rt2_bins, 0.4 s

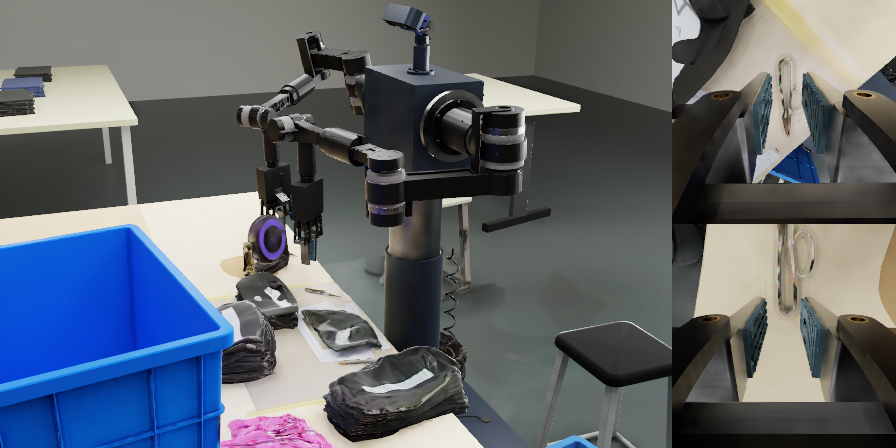R 281 -354 57, -5 -2 -100, 94 35 -5, 24. L 286 -38 100, 0 0 -100, -74 -67 0, 21. Camera 851 1742 872, -32 -88 -34, -94 34 0

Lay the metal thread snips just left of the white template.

0 128 128 128 128 128 128 176 127 129 110 128 128 126 187
